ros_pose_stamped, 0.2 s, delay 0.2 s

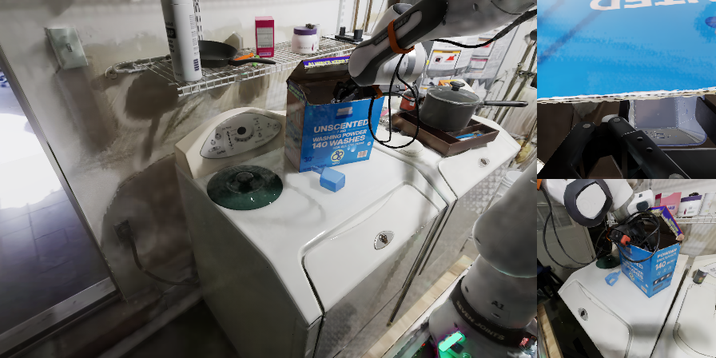R 609 -243 210, 51 -18 -84, 33 94 0, 63. Camera 6 528 555, 66 -48 -58, -59 -81 1
pose: {position: {x: 0.6089, y: -0.2427, z: 0.2103}, orientation: {x: 0.160, y: 0.945, z: -0.049, w: 0.280}}
gripper: {position: 0.0626}

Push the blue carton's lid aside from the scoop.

pose: {position: {x: 0.6081, y: -0.2453, z: 0.1912}, orientation: {x: 0.155, y: 0.943, z: -0.047, w: 0.290}}
gripper: {position: 0.0225}
